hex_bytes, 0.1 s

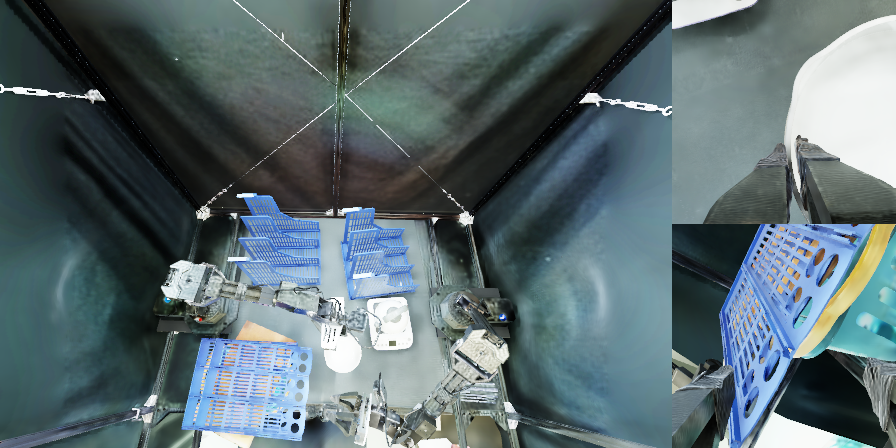R 10 954 -111, -95 7 31, 22 85 48, 53. L 50 963 85, 45 86 -24, -20 -17 -97, 2. Camera 1139, 2 90 44, 100 -2 0

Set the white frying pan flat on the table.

8008008008008008004357967AD87E7FE8047E2FFF
